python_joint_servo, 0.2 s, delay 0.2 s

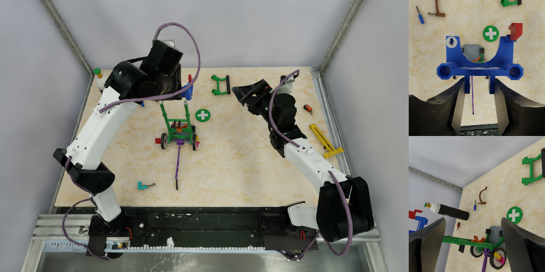R joints 16 72 44 23 -9 54, 396 -147 265, 91 41 -9, 16 -55 -82, 76. L joints -42 103 132 -78 -25 -31, 342 81 344, 72 -8 -69, -6 -100 6, 38. Camera -158 -46 946, 49 4 -87, 1 -100 -4
right.servo_j([0.279, 1.263, 0.771, 0.404, -0.159, 0.941])
right.gripper.move(0.076)
left.servo_j([-0.729, 1.800, 2.298, -1.357, -0.428, -0.534])
left.gripper.move(0.038)

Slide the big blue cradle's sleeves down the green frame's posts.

left.servo_j([-0.715, 1.780, 2.230, -1.344, -0.458, -0.510])
left.gripper.move(0.025)
